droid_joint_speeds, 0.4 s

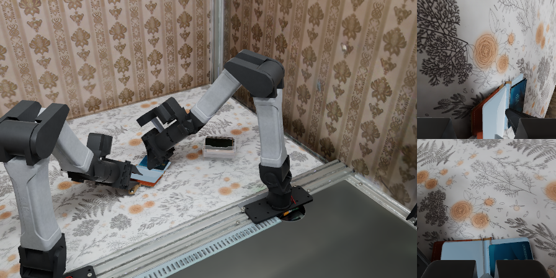R joints 34 100 46 12 -11 3, 315 -49 15, 49 56 -67, 64 -75 -17, 0. L joints -39 99 36 21 7 -85, 272 7 22, 50 -55 -66, 45 -49 75, 22. Camera -630 252 762, 74 -39 -55, -47 -88 0

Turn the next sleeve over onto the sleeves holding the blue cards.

[0.00, 0.00, 0.00, 0.00, 0.00, 0.00, 1.00, 0.00, 0.04, 0.05, -0.02, 0.00, 0.00, 0.68]
